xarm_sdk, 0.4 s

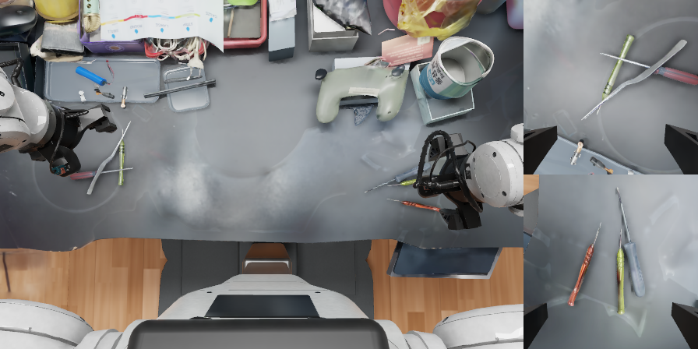R 196 -315 135, 0 0 -100, 99 17 0, 89. L 282 324 136, 5 -5 -100, -39 92 -6, 90. Camera 142 -6 854, 10 2 -99, 0 -100 -2
right.set_servo_cartesian([196.4, -315.2, 134.8, 180.0, 0.0, 99.6])
right.set_gripper_position(845)
left.set_servo_cartesian([281.9, 324.2, 136.5, -176.4, 1.6, -157.0])
left.set_gripper_position(850)

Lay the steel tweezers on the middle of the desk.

right.set_servo_cartesian([196.4, -315.3, 134.8, 180.0, -0.1, 99.6])
left.set_servo_cartesian([267.9, 338.4, 135.6, -179.9, 0.0, -160.1])
